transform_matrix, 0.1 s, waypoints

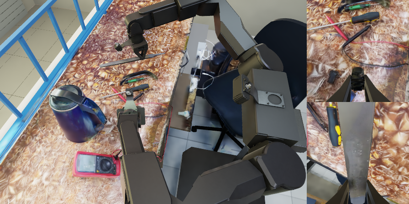R 488 -281 150, -18 3 -98, 51 -85 -11, 24. L 456 10 113, 19 -69 -70, -96 -27 0, 18. Camera 269 452 833, 13 -57 -81, -98 -21 -1
right matrix: 0.841 0.512 -0.176 0.488 0.524 -0.851 0.025 -0.281 -0.137 -0.113 -0.984 0.150; gripper: 0.024
left matrix: 0.188 -0.964 0.188 0.456 -0.673 -0.266 -0.690 0.010 0.715 0.003 -0.699 0.113; gripper: 0.018

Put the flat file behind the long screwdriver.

right matrix: 0.847 0.510 -0.154 0.547 0.513 -0.858 -0.016 -0.324 -0.140 -0.065 -0.988 0.133; gripper: 0.000
left matrix: 0.255 -0.956 0.144 0.446 -0.832 -0.293 -0.471 0.049 0.492 0.001 -0.871 0.109; gripper: 0.000
